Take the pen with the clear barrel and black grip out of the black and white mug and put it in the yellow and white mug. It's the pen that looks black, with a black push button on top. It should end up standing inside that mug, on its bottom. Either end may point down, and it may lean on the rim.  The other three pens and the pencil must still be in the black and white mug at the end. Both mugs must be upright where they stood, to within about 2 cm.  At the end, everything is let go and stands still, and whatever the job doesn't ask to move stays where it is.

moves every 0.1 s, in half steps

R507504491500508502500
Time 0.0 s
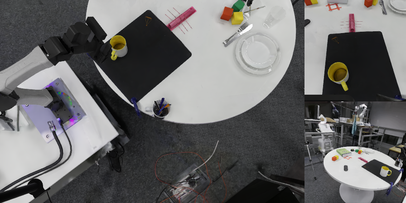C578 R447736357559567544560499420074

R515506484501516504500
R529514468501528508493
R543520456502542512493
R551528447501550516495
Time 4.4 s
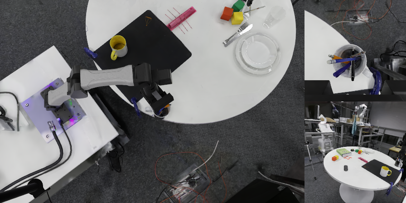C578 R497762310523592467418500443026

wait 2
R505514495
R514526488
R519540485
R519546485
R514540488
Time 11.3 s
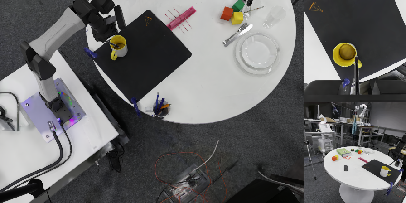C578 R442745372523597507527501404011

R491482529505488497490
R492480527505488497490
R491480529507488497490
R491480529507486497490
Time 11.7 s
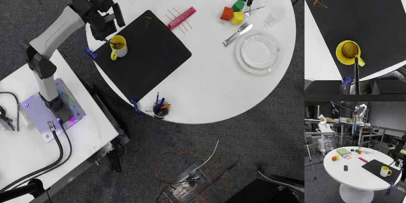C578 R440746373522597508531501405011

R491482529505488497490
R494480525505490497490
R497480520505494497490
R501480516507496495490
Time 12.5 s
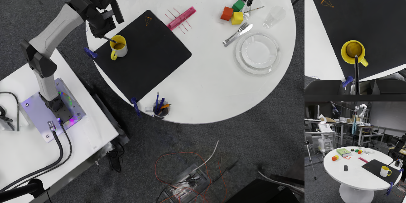C578 R439744376522597511535503406011

R499492508
R499498504
hold
hold
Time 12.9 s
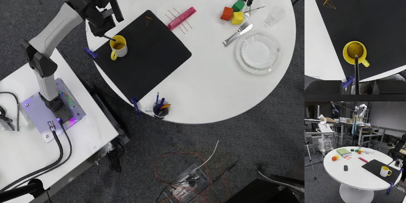C578 R439743377522597511536503407011

hold
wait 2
R504518503
R507536505498500502490
R513564508495500505490
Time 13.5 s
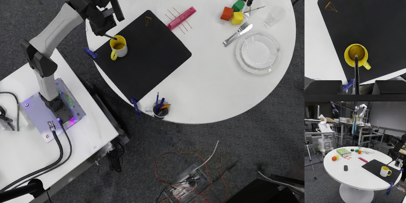C578 R440744378524596513536504407011

R511590506489500508490
R506578501488498510490
R505576495488498510490
R507566497493498507490
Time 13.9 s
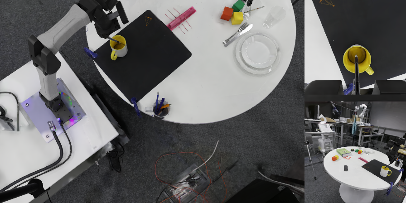C578 R442755381521597510537502407011

R506564499493500505490
R501554492491500507490
R501550492493500507490
R503544492493500505490
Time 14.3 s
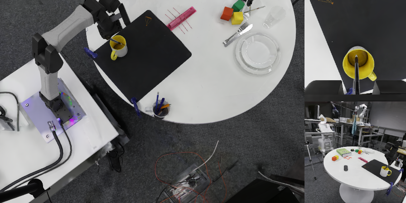C578 R444761382519598509537501407011

R501544492495500505490
R499544492493500505490
R498540489493500505490
R500538490495500503490
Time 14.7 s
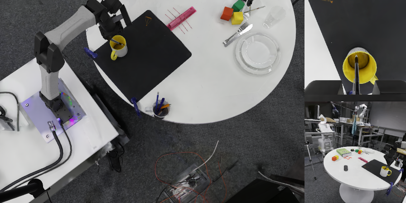C578 R444765383519598508537501407011

R500536490
R500536490495500503490
R498532488493500505490
R498530488493500505490
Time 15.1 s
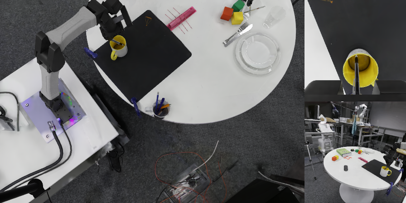C578 R445767383519598508537501407011

R496526487495500503490
R498520488
R496518485
R496516485
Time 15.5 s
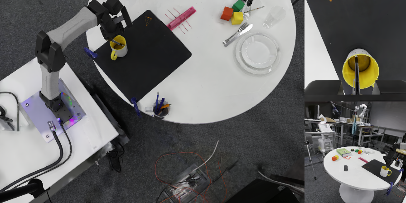C578 R445769383518598508537501407011

R496514485
R498508489
R501502494
R503498494
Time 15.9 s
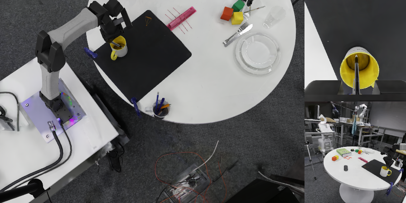C578 R444771382517598506537500407011

R503496496
R502494498
R502494500
R502494500
R502494500
R502494500
R500494500
R500494500
R500496500500500500525
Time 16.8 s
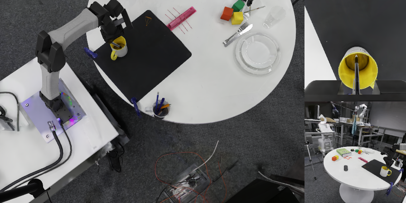C578 R444771382517598506537499407012

R500496500500500500525
R502494502500500500522
R502496502
R502496502
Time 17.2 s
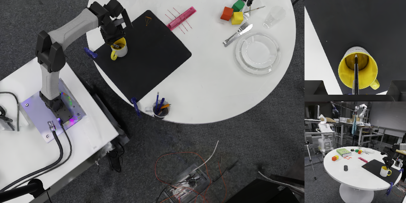C578 R444771382517598506537499407035

R502496502
R502496502
R504496503
R500478500502500498508
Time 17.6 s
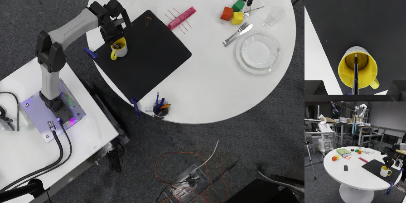C578 R444770381516598506537499407037

R496462497502500498508
R489434492503500496518
R485406490507500493513
R487392492509500491519
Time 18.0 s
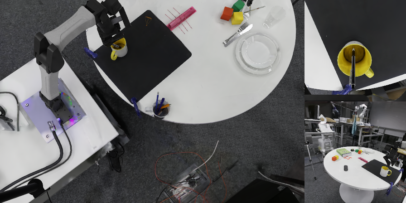C578 R441761379515599504537498407061

R487390494512500490510
R490418498509500491512
R490444498505500495500
R492474501
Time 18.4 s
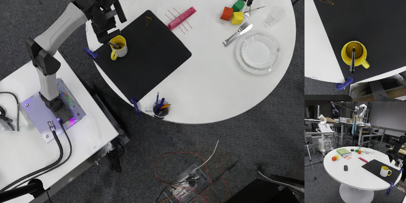C578 R440747377519598509537501407075

R495490503
R495498505
R495498505
R495498505
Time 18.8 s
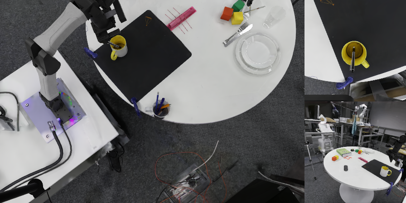C578 R440747377519598509537501407075

R495498503
R497500504
hold
hold
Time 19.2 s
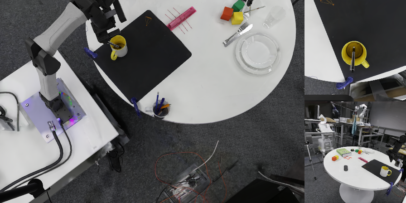C578 R440747377519598509537501407075

hold
hold
hold
hold
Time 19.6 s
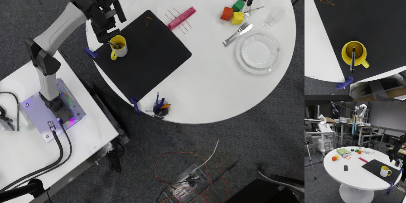C578 R440747377519598509537501407075

done
